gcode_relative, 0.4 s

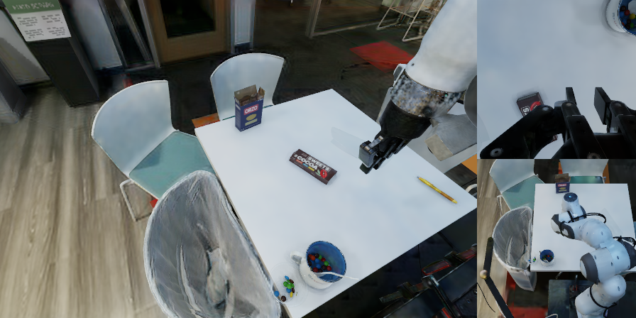R 452 146 276, 0 0 -100, -1 100 0, 26. Camera 286 562 672, 59 -29 -76, -43 -90 2

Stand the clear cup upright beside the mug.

G91 G1 X-0.1 Y0.0 Z-0.4 A0.0 B0.0 C0.0 S25.8
